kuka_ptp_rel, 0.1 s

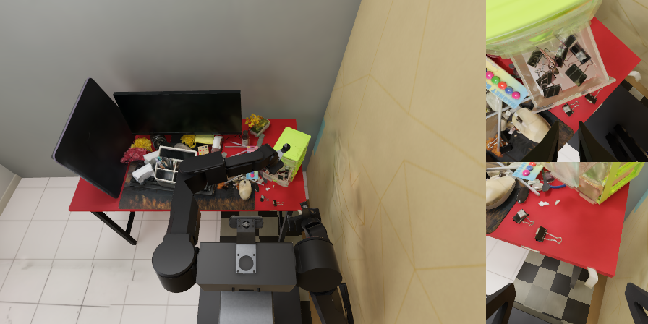R joints 21 18 -6 -121 -22 14 49, 310 -229 115, 74 26 -62, 33 -94 0, 99. L joints 75 -2 -86 77 76 24 -74, 482 -118 222, 15 -21 -97, -77 -63 2, 17. Camera -183 -16 1323, 54 3 -84, 1 -100 -3

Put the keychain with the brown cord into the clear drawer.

R: GRIP(98.4)
L: PTP_REL {A1 -0.04, A2 0.00, A3 -0.01, A4 0.12, A5 -0.01, A6 0.05, A7 0.00}
L: GRIP(18.8)
